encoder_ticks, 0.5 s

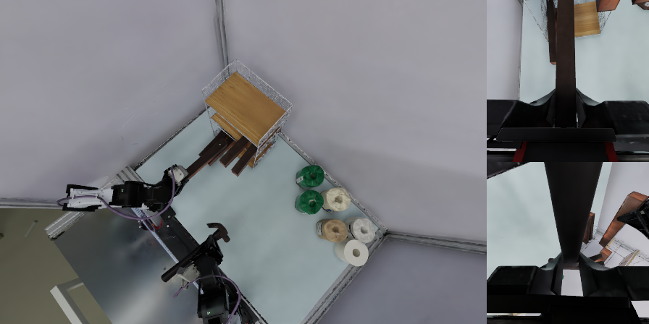R joints 64 66 68 -51 -13 -104, 137 -11 241, 8 66 -74, 9 74 67, 29. L joints -39 47 61 -62 -36 -26, 200 263 243, 79 13 -59, 9 -99 -9, 33. Camera 295 -15 1124, 16 19 -97, 77 -64 0
2774,2802,2818,1469,1901,864,29,1608,2580,2745,1338,1633,1752,33

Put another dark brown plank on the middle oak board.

2774,2802,2818,1469,1901,864,0,1581,2629,2858,1322,1590,1713,0
